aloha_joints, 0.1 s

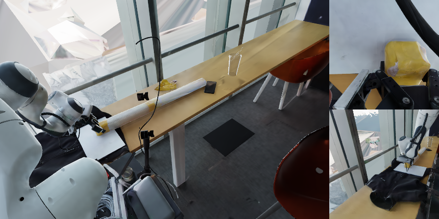R joints 13 52 -28 -105 -10 155 95, 606 -223 47, -2 -43 -90, 100 -2 -1, 61. Camera -299 -121 863, 65 -39 -66, -57 -82 -7
[0.227, 0.913, -0.497, -1.833, -0.167, 2.711, 1.652, 0.69]

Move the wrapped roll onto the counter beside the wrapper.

[0.130, 0.899, -0.481, -1.820, -0.186, 2.768, 1.526, 0.24]
